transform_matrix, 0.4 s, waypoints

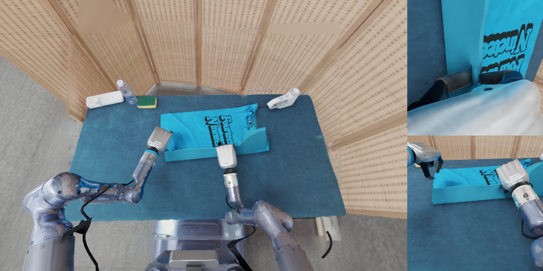R 468 -117 64, 55 4 -83, 82 15 55, 8, tips 15 97 116, 1 107 146, -5 80 82, -21 79 76, -36 78 70. L 488 168 102, 17 -5 -98, 94 -28 18, 28, tips -10 93 125, 5 118 150, 12 75 84, 26 81 77, 40 82 66. Camera 227 -18 859, 37 0 -93, 2 -100 1
right matrix: -0.147 0.822 0.550 0.468 0.988 0.150 0.039 -0.117 -0.050 0.549 -0.834 0.064; gripper: 0.008; thumb: 0.015 0.097 0.116; index: 0.001 0.107 0.146; middle: -0.005 0.080 0.082; ring: -0.021 0.079 0.076; little: -0.036 0.078 0.070
left matrix: 0.280 0.944 0.174 0.488 0.960 -0.275 -0.052 0.168 -0.001 0.182 -0.983 0.102; gripper: 0.028; thumb: -0.010 0.093 0.125; index: 0.005 0.118 0.150; middle: 0.012 0.075 0.084; ring: 0.026 0.081 0.077; little: 0.040 0.082 0.066

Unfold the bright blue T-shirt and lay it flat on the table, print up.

right matrix: -0.146 0.824 0.547 0.467 0.988 0.148 0.040 -0.117 -0.048 0.546 -0.836 0.060; gripper: 0.000
left matrix: 0.423 0.904 0.063 0.523 0.906 -0.423 -0.014 0.181 0.014 0.063 -0.998 0.074; gripper: 0.034; thumb: -0.010 0.093 0.124
